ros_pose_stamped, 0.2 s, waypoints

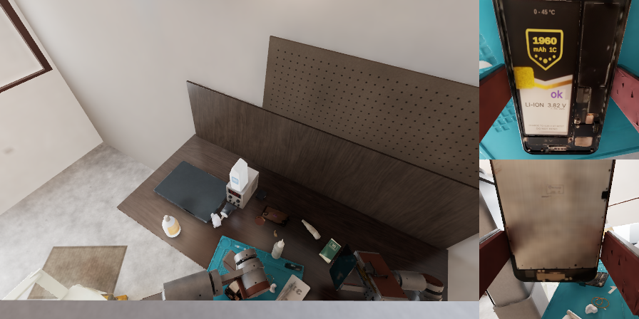R 238 -310 242, 4 99 15, 94 2 -33, 65. L 267 -22 29, 1 1 -100, -63 -77 -1, 67. Base. Camera 62 -1 981, 64 -1 -76, 0 -100 1
right_pose: {position: {x: 0.2384, y: -0.3099, z: 0.2423}, orientation: {x: -0.539, y: -0.365, z: -0.448, w: 0.613}}
right_gripper: {position: 0.0654}
left_pose: {position: {x: 0.2666, y: -0.0222, z: 0.0287}, orientation: {x: -0.942, y: 0.337, z: -0.005, w: 0.005}}
left_gripper: {position: 0.0669}
base: {forward: 0.0000, left: 0.0000, turn_left: 0.000}

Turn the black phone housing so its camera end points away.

right_pose: {position: {x: 0.2384, y: -0.3099, z: 0.2423}, orientation: {x: -0.539, y: -0.366, z: -0.448, w: 0.613}}
right_gripper: {position: 0.0550}
left_pose: {position: {x: 0.2604, y: -0.0215, z: 0.0288}, orientation: {x: -0.962, y: 0.273, z: -0.005, w: 0.005}}
left_gripper: {position: 0.0560}
